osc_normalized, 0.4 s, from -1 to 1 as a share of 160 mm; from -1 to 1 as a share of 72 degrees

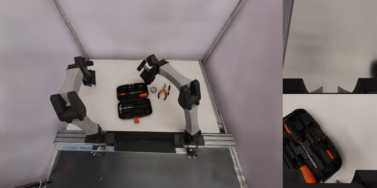R 398 -20 103, 18 48 -86, 89 -44 -6, 30. L 348 386 128, 39 6 -92, 14 -99 0, 30. Camera -123 14 843, 49 1 -87, 2 -100 0

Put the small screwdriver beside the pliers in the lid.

[-0.020, -0.338, -0.014, -0.020, -0.006, -0.411, 0.19, 0.000, 0.000, 0.000, 0.000, 0.000, 0.000, 0.19]
